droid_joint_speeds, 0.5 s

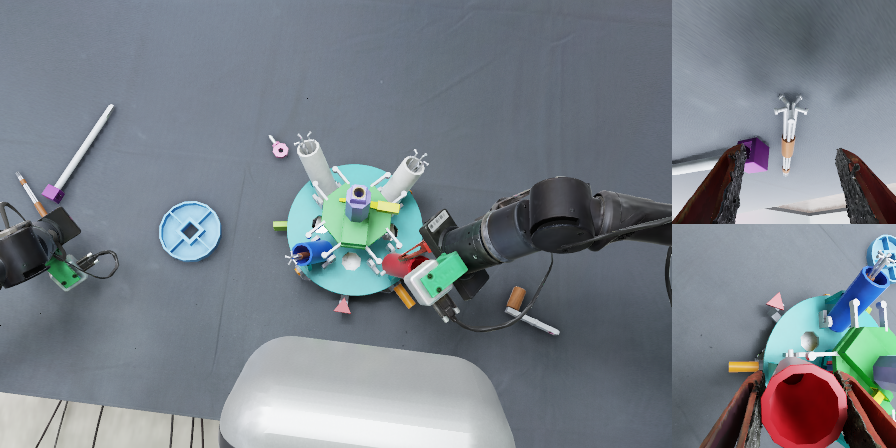R joints 38 138 -52 8 -57 -54, 330 -70 219, -15 56 -82, 71 63 30, 34. L joints -11 102 -59 54 70 79, 363 524 52, 35 32 -88, -67 74 1, 47. Camera 159 23 1027, 26 3 -96, 10 -99 0

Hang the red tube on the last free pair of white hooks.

[-0.01, 0.03, -0.05, 0.00, 0.00, -0.01, 0.76, 0.00, 0.00, 0.00, 0.00, 0.00, 0.00, 0.42]
